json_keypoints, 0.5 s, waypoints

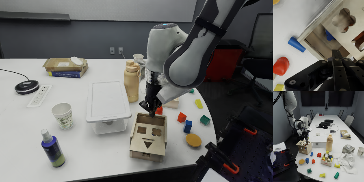R 447 121 174, -1 0 -100, 14 99 0, 0. Camera 180 496 611, 57 -59 -58, -70 -72 4
{"arm": {"points": [447.7, 121.1, 293.5, 445.2, 111.1, 173.5, 448.1, 131.2, 173.5]}}

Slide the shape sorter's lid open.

{"arm": {"points": [450.5, 121.5, 291.0, 449.0, 111.1, 171.0, 451.9, 130.9, 170.9]}}
